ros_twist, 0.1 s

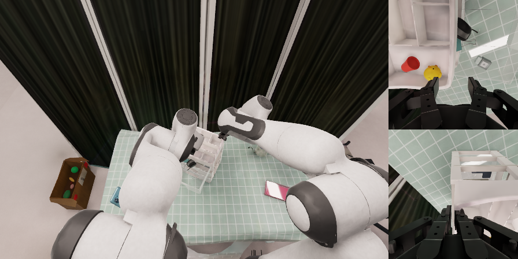R 561 -81 248, 22 37 -90, -88 48 -1, 5. L 489 129 255, 25 14 -96, -88 45 -17, 46. Camera -45 71 1073, 62 -2 -79, -3 -100 0

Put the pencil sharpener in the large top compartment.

right_twist: {linear: {x: 0.000, y: 0.000, z: 0.000}, angular: {x: 0.00, y: 0.00, z: 0.00}}
right_gripper: {position: 0.000}
left_twist: {linear: {x: -0.077, y: 0.034, z: -0.061}, angular: {x: 0.04, y: 0.30, z: -0.49}}
left_gripper: {position: 0.046}
